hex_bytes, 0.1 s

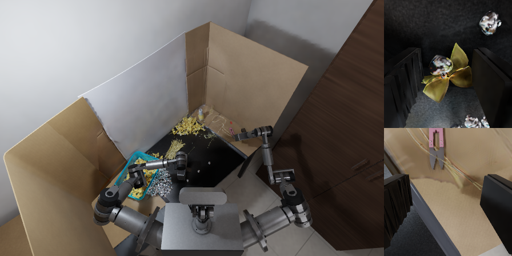R 332 1249 739, -9 90 42, 98 0 21, 60. L -76 1325 499, 1 100 0, -10 0 -99, 41. Camera 1342, -1 83 55, 100 1 0

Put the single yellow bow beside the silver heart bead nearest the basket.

8008008008008008002938017F3825803805808FFF
